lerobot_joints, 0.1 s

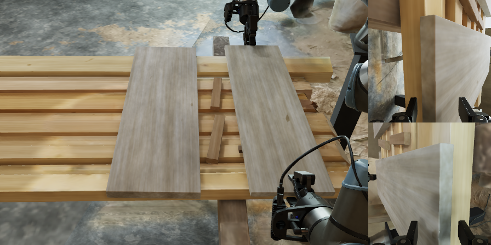R joints -77 -122 -119 -34 149 -6, 469 -106 44, -21 83 -52, 14 -50 -86, 52. L joints -15 -116 -116 -94 66 75, 308 515 27, 22 -85 -48, 12 -47 88, 53. Camera 441 1090 700, 17 -73 -66, -97 -24 1
{"right_j1.pos": -77.4, "right_j2.pos": -122.1, "right_j3.pos": -119.2, "right_j4.pos": -34.1, "right_j5.pos": 149.5, "right_j6.pos": -6.4, "right_grip.pos": 59, "left_j1.pos": -14.9, "left_j2.pos": -116.4, "left_j3.pos": -116.4, "left_j4.pos": -94.3, "left_j5.pos": 65.8, "left_j6.pos": 74.6, "left_grip.pos": 60}

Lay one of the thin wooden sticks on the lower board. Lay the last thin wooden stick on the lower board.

{"right_j1.pos": -78.6, "right_j2.pos": -121.1, "right_j3.pos": -118.8, "right_j4.pos": -37.4, "right_j5.pos": 149.3, "right_j6.pos": -8.4, "right_grip.pos": 59, "left_j1.pos": -14.2, "left_j2.pos": -116.4, "left_j3.pos": -114.8, "left_j4.pos": -96.0, "left_j5.pos": 66.4, "left_j6.pos": 75.0, "left_grip.pos": 60}
